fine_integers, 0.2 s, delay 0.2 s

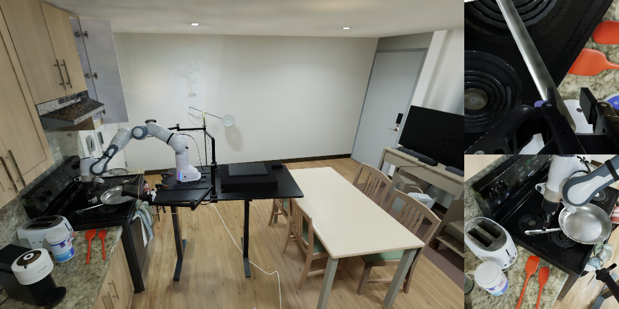R 681 302 196, -1 31 -95, -57 78 26, 33. Camera -328 1776 1212, -6 -91 -40, -100 6 0
68094,30157,19564,-9027,28801,4619,3260

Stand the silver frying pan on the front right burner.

65233,23927,20056,-13871,27930,1097,4339
